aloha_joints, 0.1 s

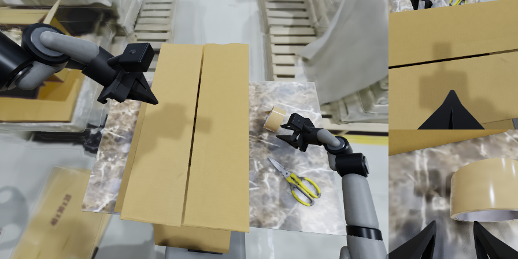R joints 1 41 8 -100 -2 9 -70, 512 -273 51, 39 64 -67, 90 -41 13, 41. L joints 22 131 65 -112 83 14 -80, 425 117 387, -12 -63 -77, -98 18 1, 0. Camera 212 -12 729, 40 9 -91, 7 -99 -7
[0.386, 2.295, 1.136, -1.954, 1.454, 0.237, -1.391, 0.00, 0.016, 0.711, 0.143, -1.741, -0.039, 0.154, -1.229, 0.46]

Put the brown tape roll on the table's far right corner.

[0.386, 2.294, 1.136, -1.954, 1.454, 0.237, -1.391, 0.00, -0.011, 0.683, 0.113, -1.701, -0.062, 0.131, -1.221, 0.46]
